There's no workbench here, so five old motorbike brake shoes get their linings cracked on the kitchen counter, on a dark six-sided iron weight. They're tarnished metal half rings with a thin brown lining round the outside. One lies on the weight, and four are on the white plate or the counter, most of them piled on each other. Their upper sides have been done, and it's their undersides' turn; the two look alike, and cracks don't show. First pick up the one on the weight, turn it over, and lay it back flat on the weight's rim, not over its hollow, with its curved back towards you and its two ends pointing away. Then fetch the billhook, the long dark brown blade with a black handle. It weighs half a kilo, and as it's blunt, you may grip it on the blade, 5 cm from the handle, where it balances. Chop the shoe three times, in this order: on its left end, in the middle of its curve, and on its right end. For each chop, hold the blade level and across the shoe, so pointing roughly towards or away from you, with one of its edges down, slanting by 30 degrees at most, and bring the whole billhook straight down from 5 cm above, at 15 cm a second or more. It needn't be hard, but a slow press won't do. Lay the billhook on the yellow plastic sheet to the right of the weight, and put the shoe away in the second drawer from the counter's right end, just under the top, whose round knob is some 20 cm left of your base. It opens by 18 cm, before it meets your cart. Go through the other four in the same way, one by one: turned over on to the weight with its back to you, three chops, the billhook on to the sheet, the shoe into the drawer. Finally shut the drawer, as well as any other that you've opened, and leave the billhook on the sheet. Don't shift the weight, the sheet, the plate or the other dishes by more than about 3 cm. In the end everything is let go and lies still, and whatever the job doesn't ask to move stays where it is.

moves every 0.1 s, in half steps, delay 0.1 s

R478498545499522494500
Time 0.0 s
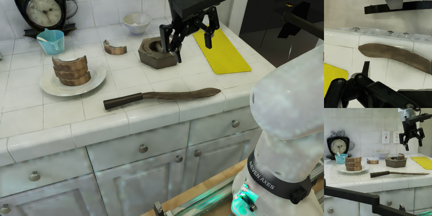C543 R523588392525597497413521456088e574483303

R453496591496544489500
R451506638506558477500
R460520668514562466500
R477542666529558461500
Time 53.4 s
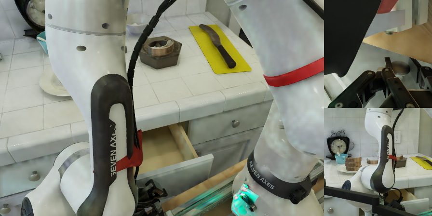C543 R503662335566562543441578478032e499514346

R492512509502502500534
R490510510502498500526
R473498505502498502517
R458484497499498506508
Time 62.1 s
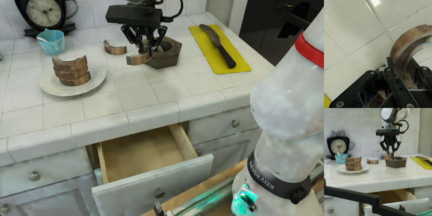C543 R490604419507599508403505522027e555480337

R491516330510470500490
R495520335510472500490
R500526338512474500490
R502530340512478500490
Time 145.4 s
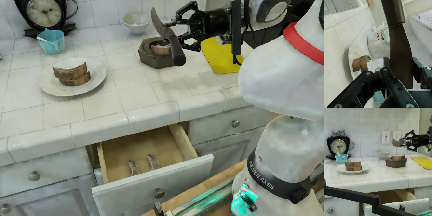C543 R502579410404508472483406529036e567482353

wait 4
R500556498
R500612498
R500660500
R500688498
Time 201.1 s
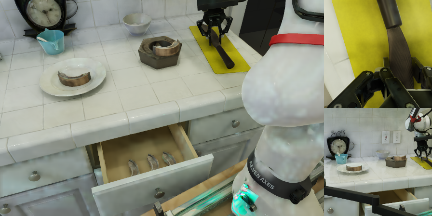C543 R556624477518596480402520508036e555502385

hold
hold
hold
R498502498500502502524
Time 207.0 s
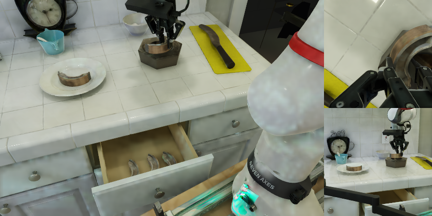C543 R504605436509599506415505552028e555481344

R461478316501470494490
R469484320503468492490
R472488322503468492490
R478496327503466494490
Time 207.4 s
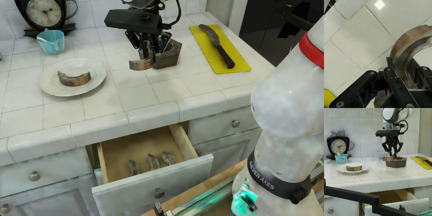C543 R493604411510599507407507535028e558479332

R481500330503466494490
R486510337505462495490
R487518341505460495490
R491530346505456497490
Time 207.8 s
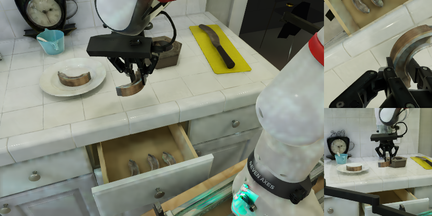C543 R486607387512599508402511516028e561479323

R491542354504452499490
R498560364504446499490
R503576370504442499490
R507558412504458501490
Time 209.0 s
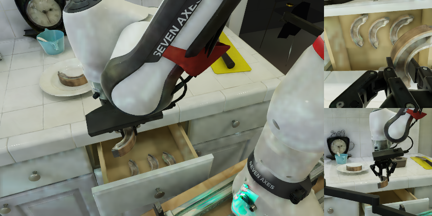C543 R482621355510599513404513476028e561479320

R506494501
R504494499
R502494498
R500496498
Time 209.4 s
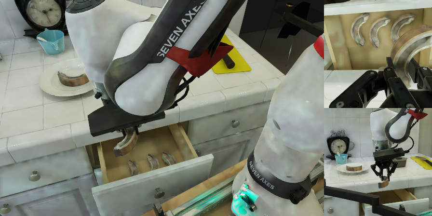C543 R483621356510599514404513475028e562479319

hold
hold
hold
hold
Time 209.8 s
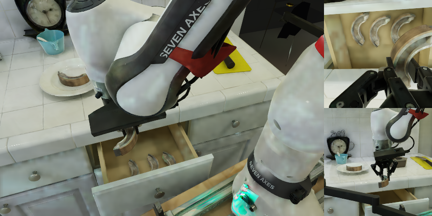C543 R483620356509599514404513475028e563479318

R500540500
R500578502
R497612504
R496636501
R489648496492504499490
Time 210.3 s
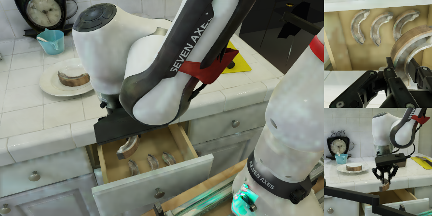C543 R484626357509598518404513475028e558479322

R483650491488504500490
R473650489487506502490
R468652494488506500490
R470628497488506500490
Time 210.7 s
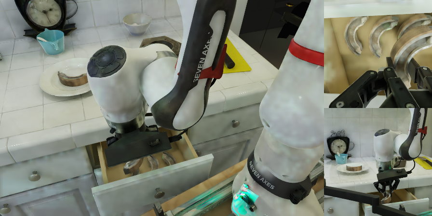C543 R486646358509598519404514475028e539484343

R470604497490504498490
R472574495492504501490
R474552495
R479532494
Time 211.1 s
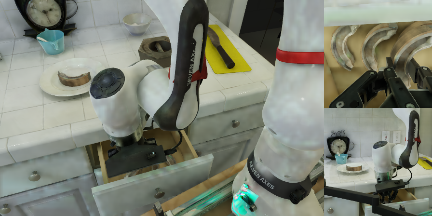C543 R485658359510598516404514476028e527493355

R483522495
R485516495
R487514496
R487514496
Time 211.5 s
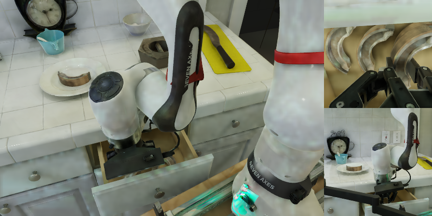C543 R484661359510598515404513476028e525495357

R489514496
R491514496
R494512497
R496508497
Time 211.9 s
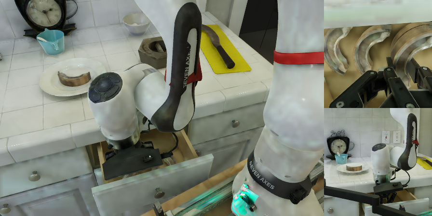C543 R482662358509599515404513476028e524496358

hold
hold
hold
hold
R500498500500500498514
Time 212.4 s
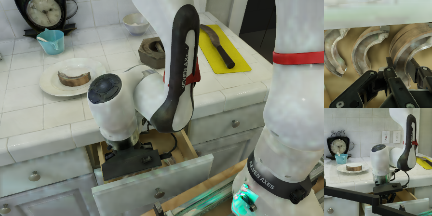C543 R482663358509599514404512477028e523497359

R500500500500500498512
R500498500500500498512
R502498500500500498506
R505460497
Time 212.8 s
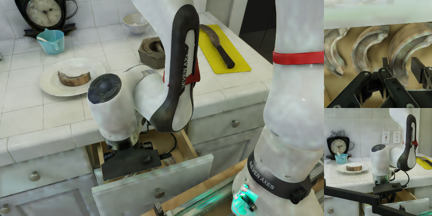C543 R482663358509599514404512476040e523497359

R505424493
R509398495
R520382503506496499500
R532380512508496499500
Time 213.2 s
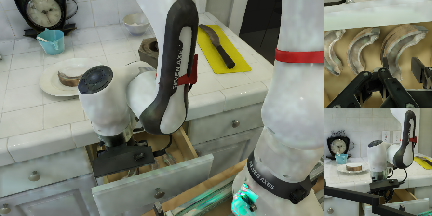C543 R478656355509599511403511478040e528493354

R540384513509496497500
R540362513509494497500
R538338513507494497500
R502336521495478493515e635460345
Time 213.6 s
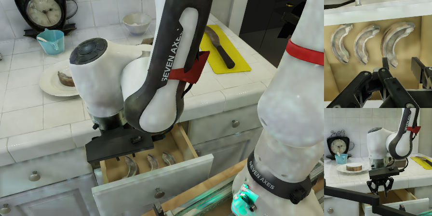C543 R478641354510599509403511478040e540484340

R467340527481462491515e594476405
R433372537465444494512
R408412547452436498500
R412446562446430505500
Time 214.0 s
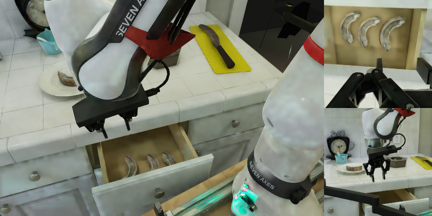C543 R472619357511599503409511460055e553480327

R418468571445428513500
R433476578449428522500
R446474586454428530500
R457470592460426540500
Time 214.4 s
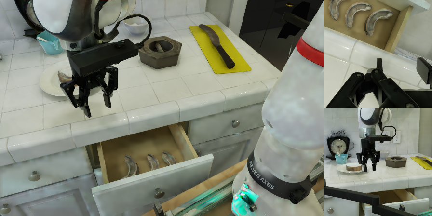C543 R461612367506598482429492430055e547481336

R465464597467426547500
R470466598476430555500
R474468601482432558500
R474474601489434563500
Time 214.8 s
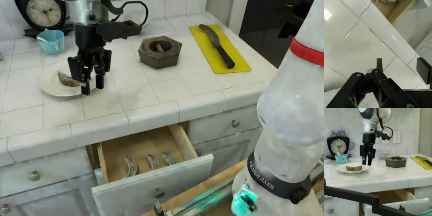C543 R455607382492594468463467413055e545483344

R472480603496436566500
R467488604506440570500
R465494604512444571500
R463502605522450573500
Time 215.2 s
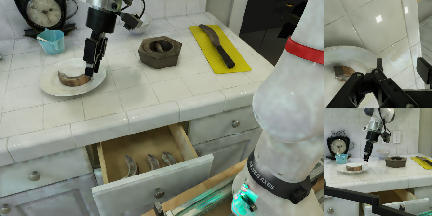C543 R452604397472588461503461408055e544485351

R460510609530454574500
R460518611537458576500
R458524612544462575500
R469518582533474553500
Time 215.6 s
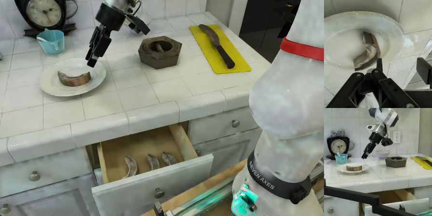C543 R446605411450578464536481409055e543487358

R481512551521486532500
R485504528511492516500
R487496516508496510500
R492492513507498505500
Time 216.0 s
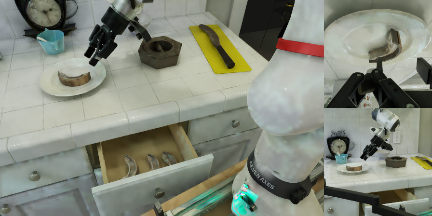C543 R444608418440573466546496411055e542490364

R496494511505500505500
R500496510
R503500509
R503500505
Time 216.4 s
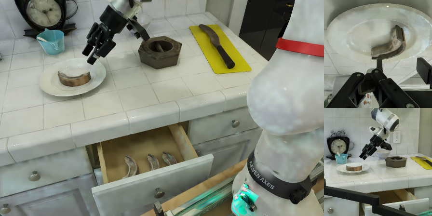C543 R443607419439572467546499411055e542490364

hold
hold
hold
hold
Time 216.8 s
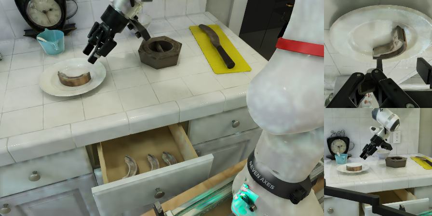C543 R443606420438572468546500411055e542490364

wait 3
R490516486492500513500
R476528473485500526500
R470546462478498535500
R470556454475496538500
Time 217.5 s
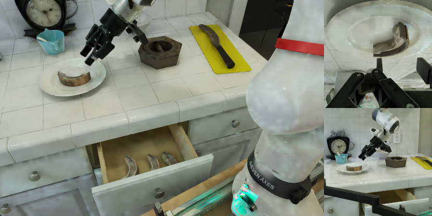C543 R440608418433566466545500411055e542492367

R474556461478496531500
R477548471486496524500
R477540482491496515500
R476532488496496511500
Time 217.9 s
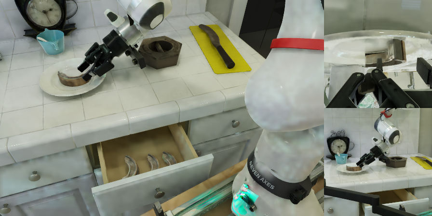C543 R437618412425553461545497411055e540498375

R479516494497496508500
R486504498497496506500
R492496501
R496494499
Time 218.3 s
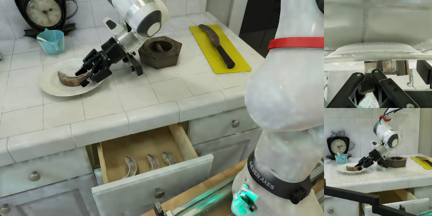C543 R435622411424551459546497411055e539501378

R496494499
R498494498
R498494498
hold
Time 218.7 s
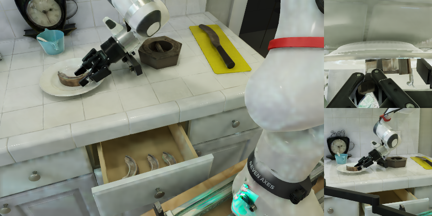C543 R434621411424550459546498411055e539502379

hold
R504502499
R504502499
R504502499
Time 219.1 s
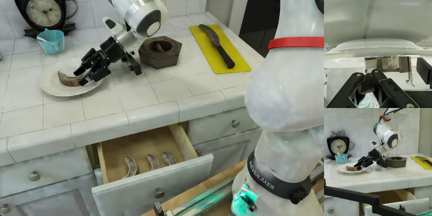C543 R434621411423549458547498412055e539502379

hold
hold
hold
hold
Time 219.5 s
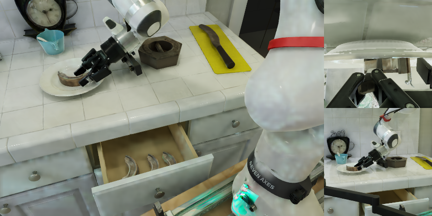C543 R434621411424549458547498412055e539502379

R500500500500500498460
R500500500500502498460
R500500500500502498460
R500500500500502500460
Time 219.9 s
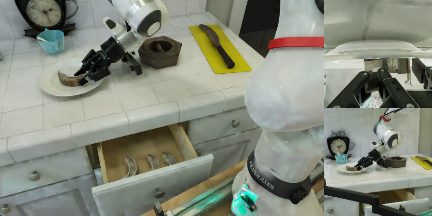C543 R434621411424549458547498412042e539502379

R500500500500502500468
R500500500500502500471
R500500500500502500471
R500500500500502500471
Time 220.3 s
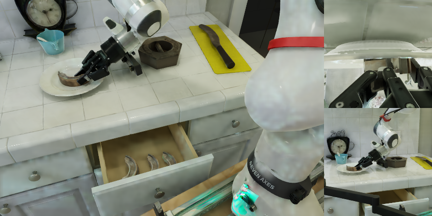C543 R434621411424549458547498412029e539502379

hold
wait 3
R502466498503500494490
R504434499506498489490
R516420499516496466490
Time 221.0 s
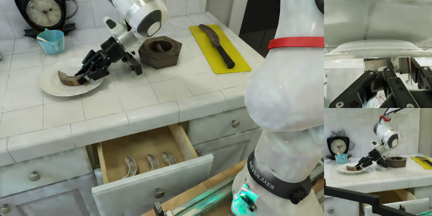C543 R434621411424549458547498412029e539502379

R531416497528494446490
R543424495537492427490
R550434491541492420490
R556446492543494418490
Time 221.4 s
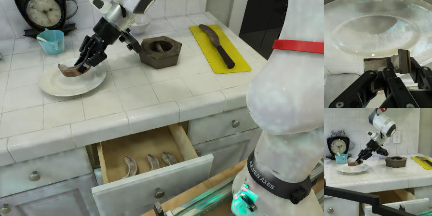C543 R436612413437567461549496413029e539494369

R559456498543496418490
R566462504543496418490
R568464508541496418490
R577456512535496417490
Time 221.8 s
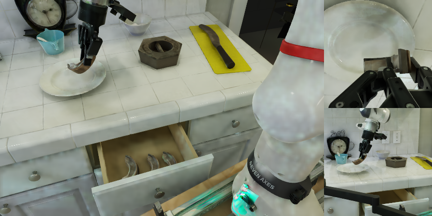C543 R445605411479595478552492415029e539488356

R584450517533496415490
R608444519526496413490
R626440520522496412490
R641442527516500411490
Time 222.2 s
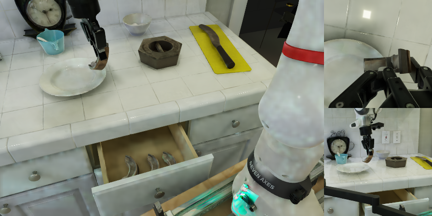C543 R458599410517598491552483416029e537487352

R651448533514502411490
R655458544513508413490
R655466552513512413490
R632480570523518417490
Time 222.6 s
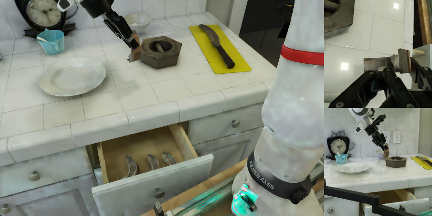C543 R486590411563578496539464415029e533489354

R607492586533522418490
R567508601546526423490
R537520610554528426490
R514532616560528427490
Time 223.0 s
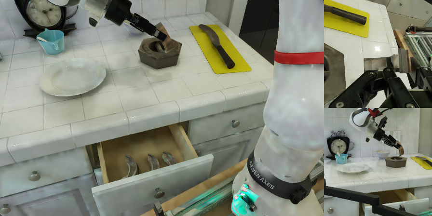C543 R504588420586552496518463409029e527495360

R501540618564528428490
R491544598555522441490
R484546578545516455490
R481544551530510471490
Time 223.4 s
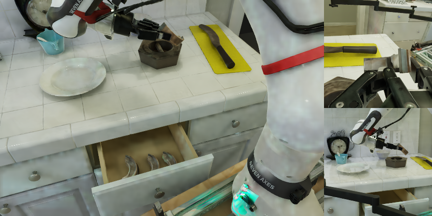C543 R509594435598520493495488401029e511517372

R480536535522506481490
R482534523516502489490
R485532518514500492490
R488520512512500492490
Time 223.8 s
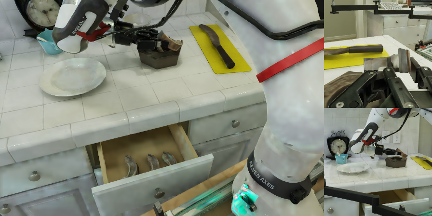C543 R508602439599513491491496400029e506530376

R490510510509500494490
R492506511509500495490
R494504513507498495490
R494504511507498495490
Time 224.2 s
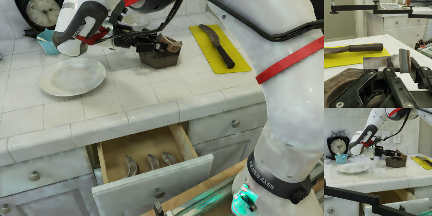C543 R508603439599512490490497400029e505532376

R494504511507498495490
R496504509507498495490
R497502508505498497490
R499500504
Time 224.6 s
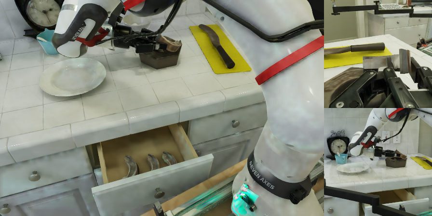C543 R507604440599511491491499400029e504534377

hold
hold
R500496500
R500496498
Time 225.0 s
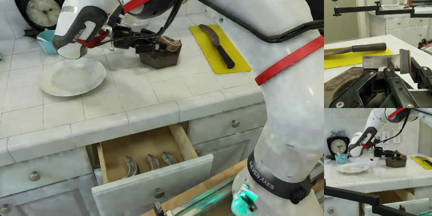C543 R507604441599510492492501400029e504535377

R502496498
R502496498
R502496498
R502496498
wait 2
R502498498500500500514
R502500498500500500509
R502502498500500500509
hold
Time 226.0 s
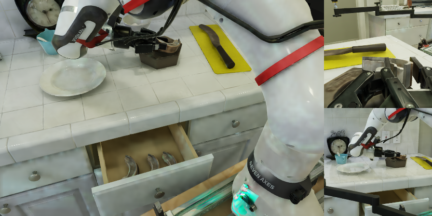C543 R507604441599510492491501400035e504535377

R500502498500500502509
R500502498500500502509
R486474500500500502506
R471446501
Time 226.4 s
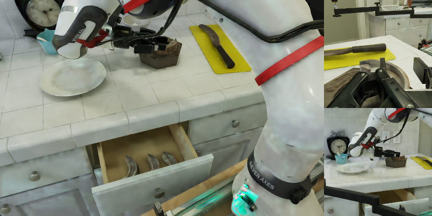C543 R507604441599510491491501400046e504534377

R521444520514516515540
R573452537527530531540
R621472552539546543539
R650490559546556551529
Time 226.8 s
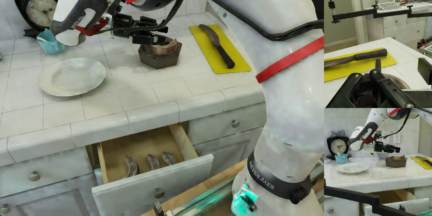C543 R509596444598516486485508402063e508530378

R641512553546562551520
R618528543546564549511
R585546535547564545500
R563556535548564541500
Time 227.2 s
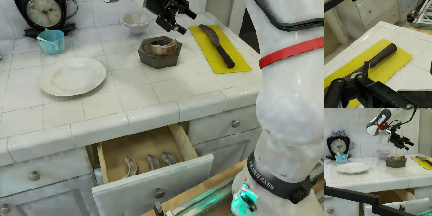C543 R531595455582544464451522416088e524518385

R548562537548566537500
R542562540551566535500
R539558543555564534500
R537552543557564532500
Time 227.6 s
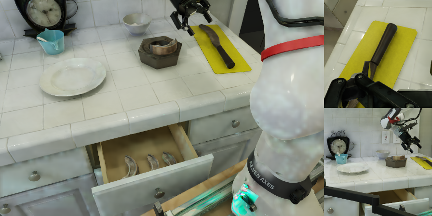C543 R541603462558567454423528443088e535514388

R541540544561560533500
R547530545565556532500
R553522544570552531500
R557516543572548531500
